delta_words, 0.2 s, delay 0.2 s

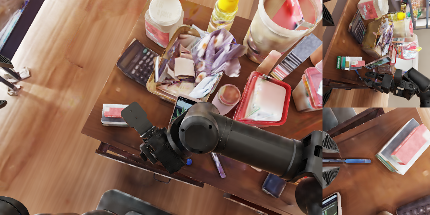R -29 797 121, -18 96 20, 75 0 66, 25. L -372 646 247, 94 34 -2, -2 0 -100, 94. Camera 851, 0 96 28, 100 0 0

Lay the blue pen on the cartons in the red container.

R right 7 down 8 near 5 cw 2 close 1 L right 0
